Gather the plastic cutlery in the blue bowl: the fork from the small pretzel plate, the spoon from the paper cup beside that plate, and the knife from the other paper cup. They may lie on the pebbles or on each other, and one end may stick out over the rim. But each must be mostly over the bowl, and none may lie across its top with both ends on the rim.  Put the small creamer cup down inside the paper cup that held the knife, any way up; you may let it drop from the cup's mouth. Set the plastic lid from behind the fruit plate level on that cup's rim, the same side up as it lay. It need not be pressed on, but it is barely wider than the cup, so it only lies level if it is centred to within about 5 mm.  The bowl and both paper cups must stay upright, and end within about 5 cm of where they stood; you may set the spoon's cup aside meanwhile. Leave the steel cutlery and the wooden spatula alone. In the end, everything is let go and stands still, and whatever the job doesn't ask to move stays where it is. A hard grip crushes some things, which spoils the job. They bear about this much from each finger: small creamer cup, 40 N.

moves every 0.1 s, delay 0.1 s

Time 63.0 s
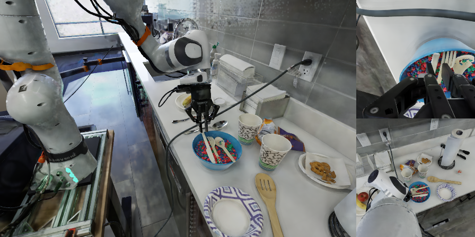C535 R521607380508590458598500518022e424478373

R505480492501498501500
R509460484502495501500
R518450468503492501524
R523447456505490501524
R523461451505491501521
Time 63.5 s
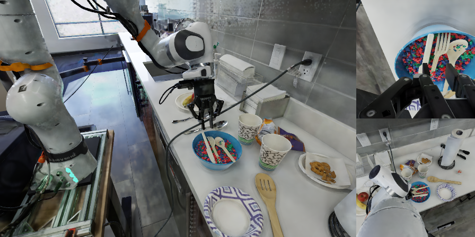C535 R524598375509591459597500522033e421477371

R522477451505492502512
R523490457505492502500
R525499461505492501500
R528502462504492501500
R530504460504492501500
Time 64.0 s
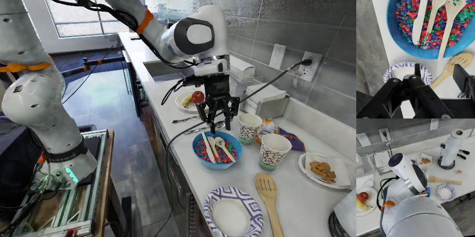C535 R531590356512592464595500531050e418475365

R532505459504492501500
R533505458504492500500
R534505457503492500500
R534505457503492500500
R534505457503492500500
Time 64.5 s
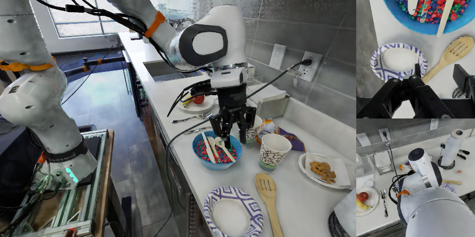C535 R539591341513594468592500538050e423477364

R535505457503493500500
R535505456503493500500
R535506455502492500500
R536506454502492500500
R536508454502492500500
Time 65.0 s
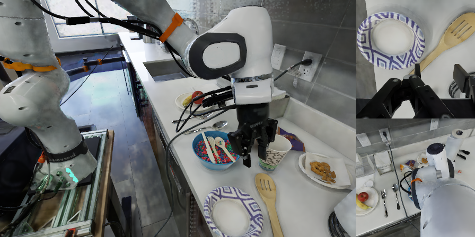C535 R548591325515595473589499545050e431480362

R536509453503492500500
R536510453503492499500
R536512453503492499500
R536513454502493499500
R537514454502494499500
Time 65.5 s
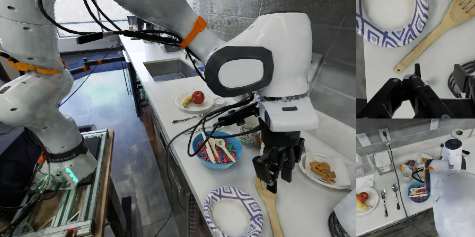C535 R556593309516596477585498552050e440486358

R537516455502494499500
R536518455502494500500
R535520455502495500500
R534522455503495500500
R533523455503495500500
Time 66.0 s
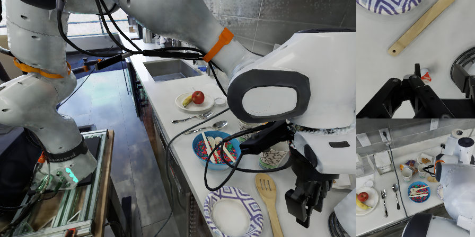C535 R565597294518596479582497557050e450494352

R531522457503496500500
R526518466503497500500
R524516471503497500500
R522514475503497500500
R520513477503497500500
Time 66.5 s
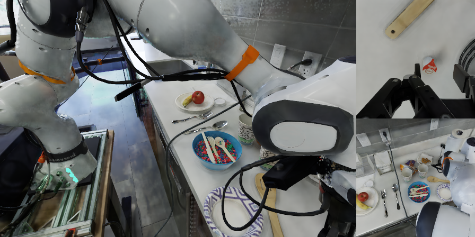C535 R572603282518596480580498560050e458504345

R518512478503497499500
R515512480503498499500
R513511483503498499500
R512509485503498499500
R511508486503498499500
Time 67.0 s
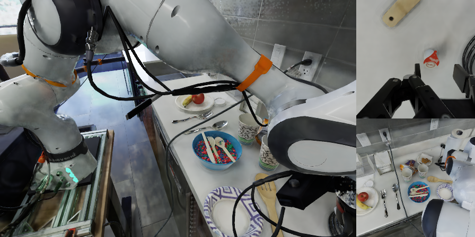C535 R576606276518597481579497562050e462510341

R510508486503498499500
R510508486503498499500
R508508488503499499500
R507507490
R506506492
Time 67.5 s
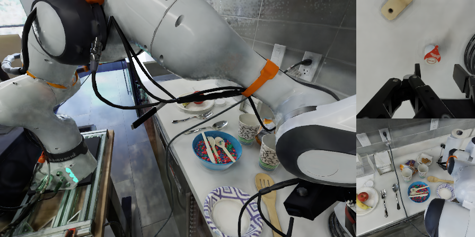C535 R578607274518597482578497563050e463513339

R505505493
R504504494
R503504494
R502504494
R502503495
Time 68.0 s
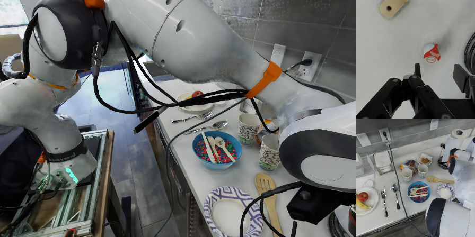C535 R579607273518597483578496563050e464515338

R502502498
R502501501
R501500502
R500499502
hold
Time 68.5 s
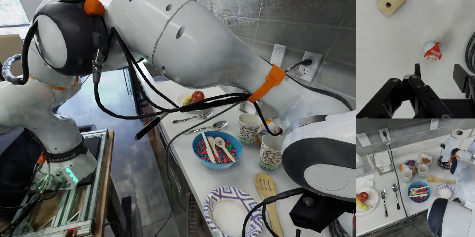C535 R580608272519597485577495563050e464517337

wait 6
R500513500
R501524500
R501530500
R504533499
R507529498
R508524498
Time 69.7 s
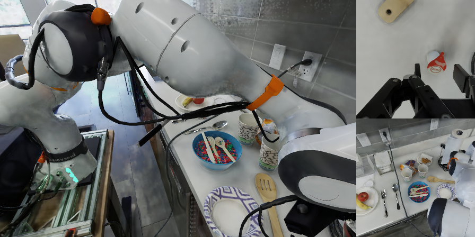C535 R579616272517597485577496563050e465519336

R510518498
R510512498499500497500
R510509497499500497500
R510509497499500497500
R510510496
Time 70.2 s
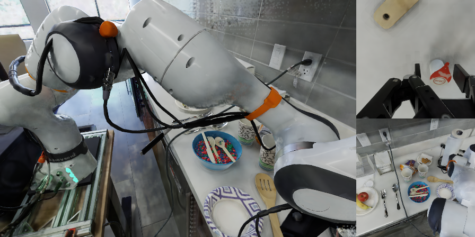C535 R579621272517597485577497563050e467522336

R510512496
R510512496
R510509496
R509506496499501497500
R509503496499501497500
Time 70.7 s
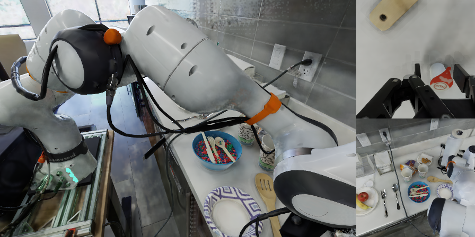C535 R579624272516597485577497564050e468524336

R508502496499501497500
R508502496
R507502496
R506503497
R504503498
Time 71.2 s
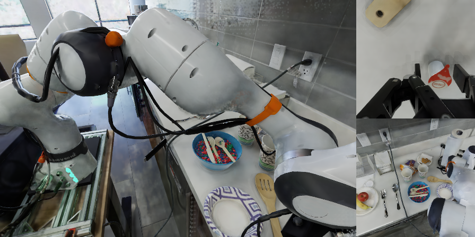C535 R581625271518597484577496564050e468525336

R502502498
R501500499
hold
hold
hold
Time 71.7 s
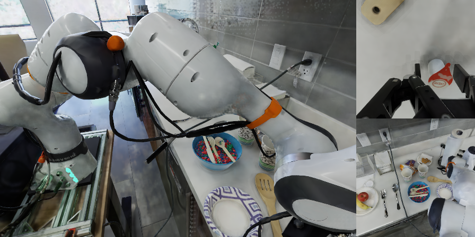C535 R582625271519597483578496563050e468526335

hold
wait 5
R499500501500500501460
R499500501500500501460
R499500501500500501460
R499500500500500501463
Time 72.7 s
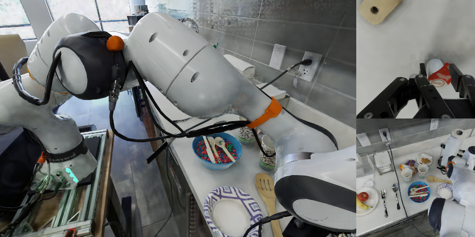C535 R582625271519597484578495563032e468526335

R498500500500500501473
R498500500500500501476
R498500500500500501476
R499500500500500501476
hold
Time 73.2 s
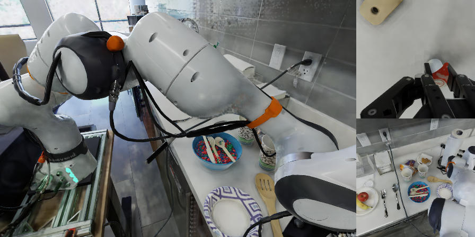C535 R582625271519597484578495563024e468526335

hold
hold
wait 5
R500480500
R500461501
R497447516501499500490
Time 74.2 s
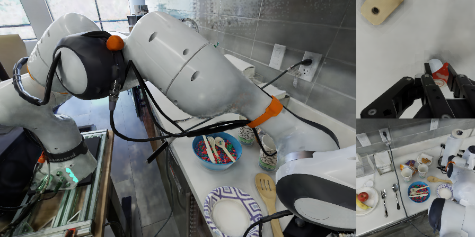C535 R582624271519597484578496563024e468525336

R493438531
R489440549502497501490
R483446563503497502490
R480458565504497503490
R477467561503497503490
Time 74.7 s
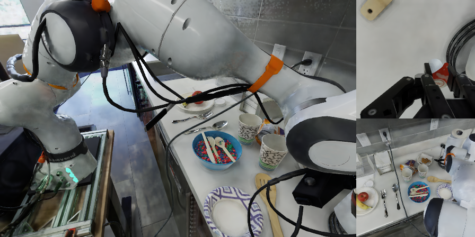C535 R584604282520597485576494565024e464515340

R477473554503497502490
R478483538502498502490
R479486538502498502490
R479487541502498501490
R481485548503498501490
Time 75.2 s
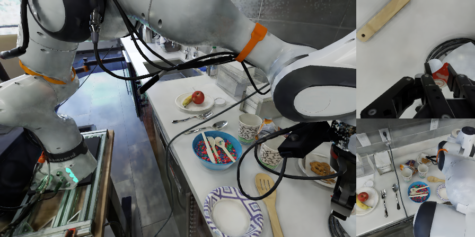C535 R581595298518598488574494567024e459504347

R483487540
R482487542
R481489544502498501490
R481490549502497502490
R482492541502498501490
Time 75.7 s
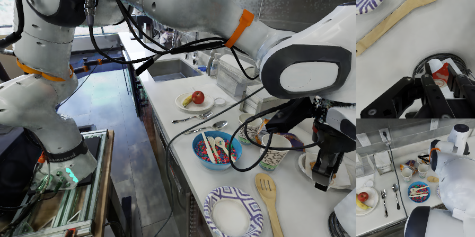C535 R579591312518598491573493568024e455498352

R482494542502498501490
R482496543502498501490
R481496548502498501490
R483497539
R483497542502498501490
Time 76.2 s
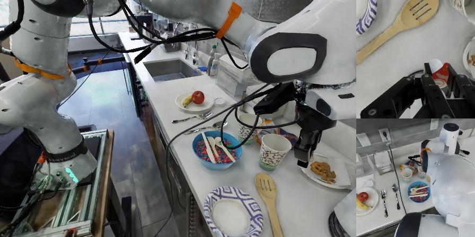C535 R577589327516598494571493570024e452495356

R483498543502498501490
R482498548502497501490
R483498539
R483498540
R483498542502498500490
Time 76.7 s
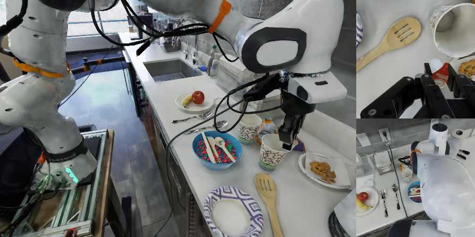C535 R575589342515599496570492571024e450492360

R483498547502498500490
R484498538
R484498539502498500490
R484499541
R484499546502497500490
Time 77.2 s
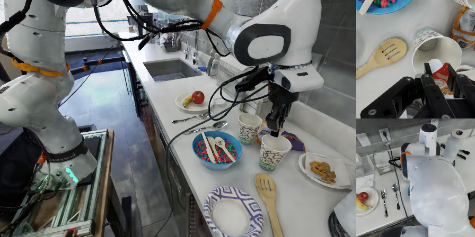C535 R573590356514599499569491572024e448490363

R485499537
R485498539
R485498540502498499490
R485498543
R486498537502498499490
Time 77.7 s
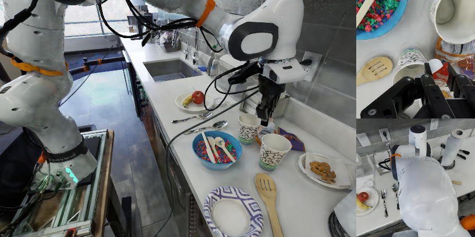C535 R570590371513599501567491574024e447490366

R486501533
R486503527
R487504524
R488504521
R489503518
